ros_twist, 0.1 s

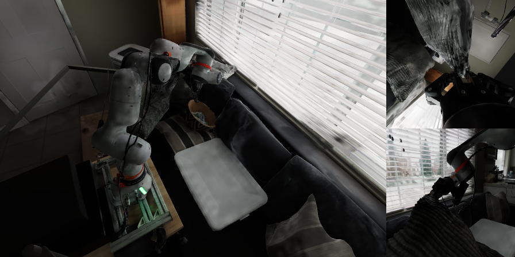R 512 516 613, -29 93 -22, -48 6 87, 25. Camera 38 -546 1257, 33 60 -73, 88 -48 0

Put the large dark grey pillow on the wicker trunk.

twist: {linear: {x: 0.017, y: -0.034, z: -0.112}, angular: {x: 0.11, y: 0.08, z: 0.02}}
gripper: {position: 0.000}
